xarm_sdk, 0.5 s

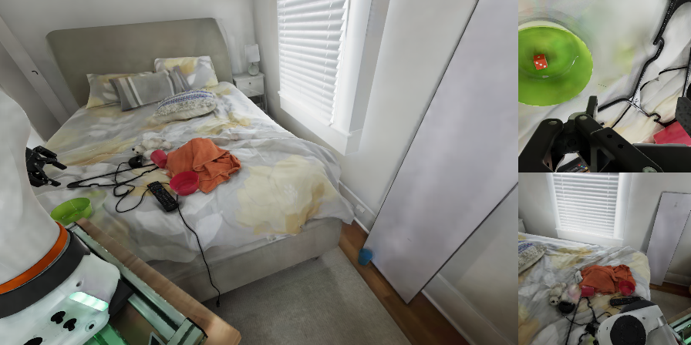R 549 -171 129, 0 -42 -91, 67 -67 31, 76. Camera -425 -42 527, 46 -67 -59, -86 -51 -8
arm.set_servo_cartesian([548.8, -171.0, 128.9, 161.2, 16.4, 39.5])
arm.set_gripper_position(728)

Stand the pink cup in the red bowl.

arm.set_servo_cartesian([548.4, -265.3, 118.3, 159.3, 15.0, 20.7])
arm.set_gripper_position(778)
